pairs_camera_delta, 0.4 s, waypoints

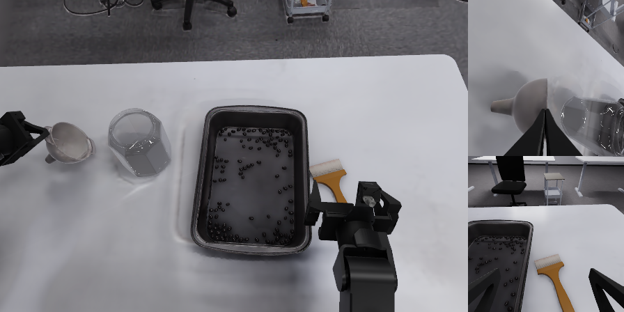R 197 58 590, 7 -68 73, 100 4 -6, 99. L -406 -49 700, 29 -21 93, 79 -49 -36, 1. Camera 720, -3 -46 -89

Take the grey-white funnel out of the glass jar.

R: grip=-1 | L: position x=+3 y=+11 z=+17 rotation rx=-0.8 ry=+0.1 rz=+0.1 grip=-1
